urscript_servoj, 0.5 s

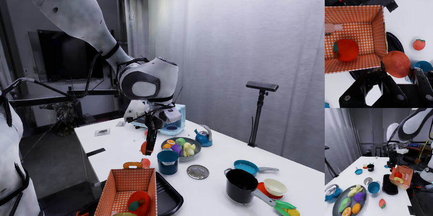R joints -1 -9 6 -150 24 135 22, 401 84 223, -8 27 -96, 58 80 17, 46. Camera 121 -423 552, 55 79 -27, 82 -57 -3
servoj([-0.0227, -0.1638, 0.1102, -2.6124, 0.4207, 2.3542, 0.3866])
rq_move(124)

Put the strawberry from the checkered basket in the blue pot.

servoj([0.0366, 0.0880, 0.1833, -2.3677, 0.1635, 2.4301, 0.5900])
rq_move(240)
